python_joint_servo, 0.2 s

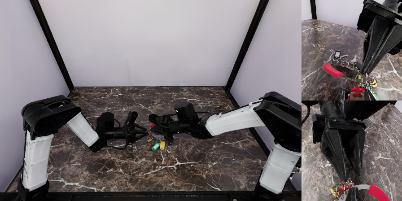R joints 50 102 49 21 -23 -29, 272 -13 93, 25 84 -49, 96 -16 22, 2. L joints -39 119 40 68 40 -2, 280 29 71, 17 -97 -16, -96 -19 18, 24. Camera -171 2 656, 76 0 -65, -1 -100 0
right.servo_j([0.868, 1.784, 0.862, 0.366, -0.401, -0.498])
right.gripper.move(0.002)
left.servo_j([-0.685, 2.081, 0.690, 1.184, 0.702, -0.038])
left.gripper.move(0.024)

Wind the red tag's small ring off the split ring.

right.servo_j([0.868, 1.784, 0.864, 0.367, -0.403, -0.493])
right.gripper.move(0.000)
left.servo_j([-0.699, 2.090, 0.699, 1.187, 0.687, -0.041])
